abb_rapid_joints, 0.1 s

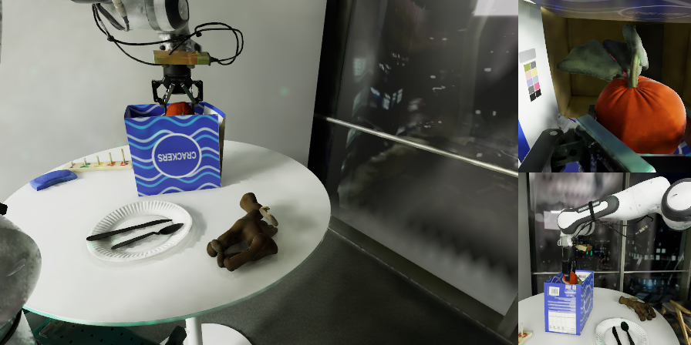R joints 3 21 17 -87 -7 105 -22, 629 184 207, -4 -1 -100, -68 74 2, 74. Camera -57 -361 435, 83 34 -44, 40 -92 4
MoveAbsJ [2.9,21.2,16.7,-86.9,-7.2,104.9,-21.9], vmax, fine, tool0;
g_MoveTo 73.6;

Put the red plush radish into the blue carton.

MoveAbsJ [3.0,24.0,16.2,-93.3,-9.2,114.6,-19.5], vmax, fine, tool0;
g_MoveTo 33.7;
